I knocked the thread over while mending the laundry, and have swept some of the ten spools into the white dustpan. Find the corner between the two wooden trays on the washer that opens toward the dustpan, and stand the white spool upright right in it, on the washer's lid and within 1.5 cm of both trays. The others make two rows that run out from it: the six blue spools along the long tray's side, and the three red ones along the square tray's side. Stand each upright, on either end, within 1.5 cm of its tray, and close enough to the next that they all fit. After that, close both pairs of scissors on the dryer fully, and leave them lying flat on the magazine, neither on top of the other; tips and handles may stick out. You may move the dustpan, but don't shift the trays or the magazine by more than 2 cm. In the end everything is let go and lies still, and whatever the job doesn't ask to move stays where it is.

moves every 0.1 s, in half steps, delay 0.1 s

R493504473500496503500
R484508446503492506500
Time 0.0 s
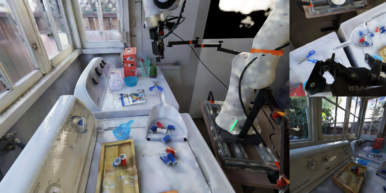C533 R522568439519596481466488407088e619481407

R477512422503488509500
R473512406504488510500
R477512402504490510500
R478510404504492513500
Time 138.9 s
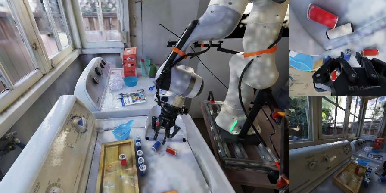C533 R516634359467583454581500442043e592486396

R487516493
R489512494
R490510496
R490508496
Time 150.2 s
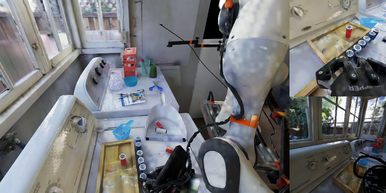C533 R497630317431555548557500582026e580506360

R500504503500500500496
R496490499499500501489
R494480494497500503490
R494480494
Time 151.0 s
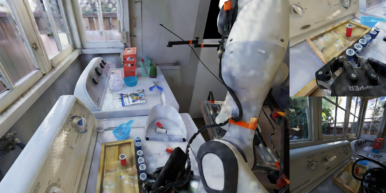C533 R497631317431555548557500582026e579507359

R506498506
R506500506
R507498504
R507494499
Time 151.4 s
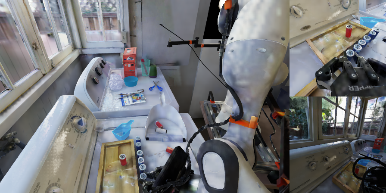C533 R497631318431554548557500582026e579507359

R509488494
R511482492
R519472487
R524464487
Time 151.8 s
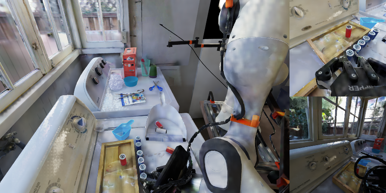C533 R498629317431555547557500582026e580506360

R540452500501498493500
R554446515503494486500
R562450540502492482518
R563456559500490480518
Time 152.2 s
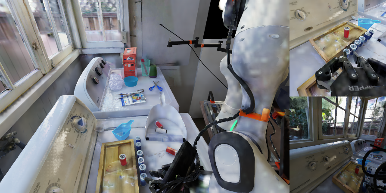C533 R503624316432557547556500583027e584501363

R560470573499488479516
R559480583497486480507
R556488585496486482500
R556490585496486482500
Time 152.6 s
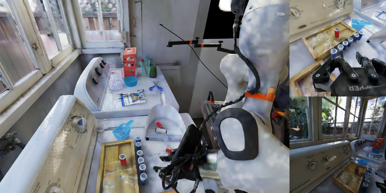C533 R512620326435562544553496585044e591493372

R553490583496486484500
R550490582496484487500
R546492581496484490500
R543492581496482490500
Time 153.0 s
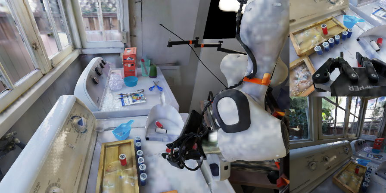C533 R520620339438567540549494587044e599487382

R537494581496482493500
R535494581496480493500
R533494580496480496500
R532496581494480497500
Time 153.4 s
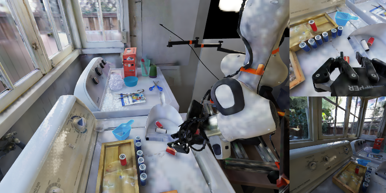C533 R527621352438570535543494590044e608483391

R529498581494480497500
R526500578493482499500
R516498554493488501500
R509500544493488501500
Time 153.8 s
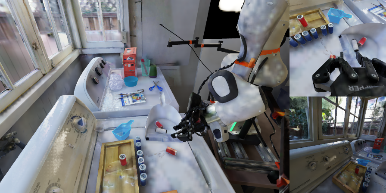C533 R532623365437572529535494593044e615481398

R504500535493488504500
R500504534494488503500
R498504530494492503500
R490504521494492503500
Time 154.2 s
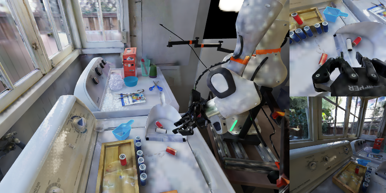C533 R534625372435572524531496595044e619481402

R484504513494492503500
R482504510494492503500
R480506508496494501500
R482510507496494501500
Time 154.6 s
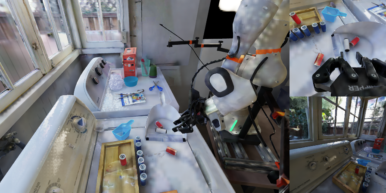C533 R534626375433571521528498596044e619481403

R482512507497494500500
R482514504497494500500
R483512503
R484508498
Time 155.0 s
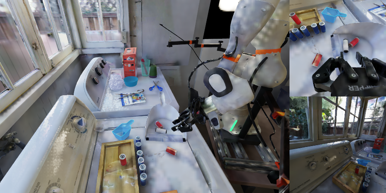C533 R534627377431570518525499597044e618481403

R484506496
R483504494
R483504494
R483504494
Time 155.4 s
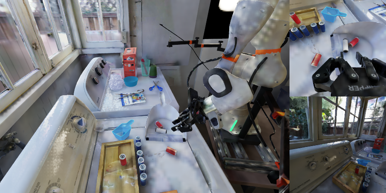C533 R533627377431570518525500597044e617481403

R486504494
R492502494
R497502497
hold
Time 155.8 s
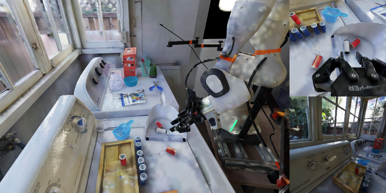C533 R531628377432571517524500597044e615481402

hold
hold
hold
R489512503
R477526505501502504500
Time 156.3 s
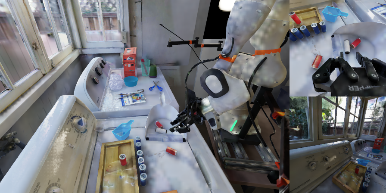C533 R531628376432571517524500597044e614481401

R466538511
R459546512
R463540511
R469534508
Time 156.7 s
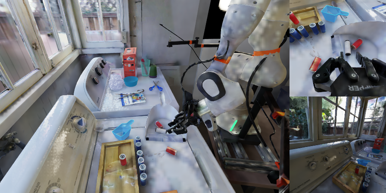C533 R528632377431571517524501597044e608482399

R473526507
R477516505
R482510504
R486504506
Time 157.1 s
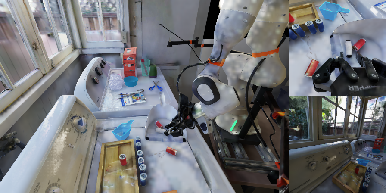C533 R525636378432571517525500597044e601484396

R490502504
R491498506
R493498504
R493496504
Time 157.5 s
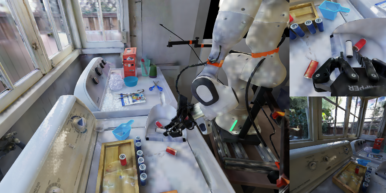C533 R525636378432571517525500597044e600484395

R494498503
R497500500500500503460
R500500497500498500460
R501500496500498500460
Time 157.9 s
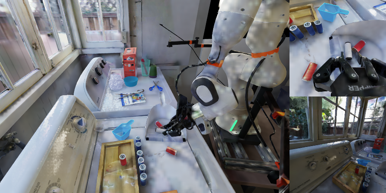C533 R524636379431570518525500597037e599484395

R500500497500500500468
R503500497500500500477
R503500497500500500481
R503500497500500500481
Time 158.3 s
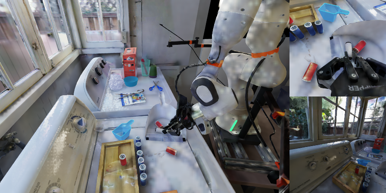C533 R524636378431570518525500597020e599484395

R503500497500500500481
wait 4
R508480500
R513458499
R513458499
R510460499
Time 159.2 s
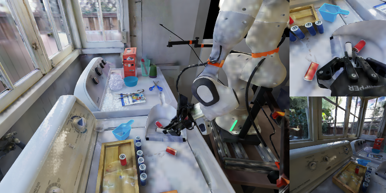C533 R524635378431570519526500597020e600484395

R510470502
R508478503
R507484501
R506486503
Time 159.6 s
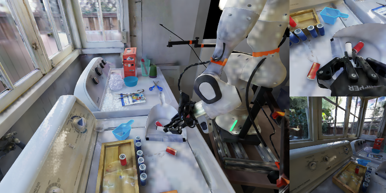C533 R525632378430569519526500597020e604483397

R503488503
R501490504
R500496508
R500498508
